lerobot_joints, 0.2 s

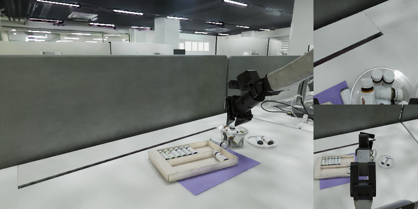R joints -18 142 111 -5 5 11, 606 -206 107, 73 -33 -59, -47 -87 -10, 35. Camera 138 518 377, 80 -57 -22, -58 -81 -1
{"j1.pos": -18.3, "j2.pos": 142.3, "j3.pos": 111.1, "j4.pos": -5.3, "j5.pos": 4.6, "j6.pos": 10.9, "grip.pos": 48}

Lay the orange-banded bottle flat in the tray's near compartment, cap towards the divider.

{"j1.pos": -19.1, "j2.pos": 151.4, "j3.pos": 124.0, "j4.pos": -7.6, "j5.pos": 2.2, "j6.pos": 7.3, "grip.pos": 48}
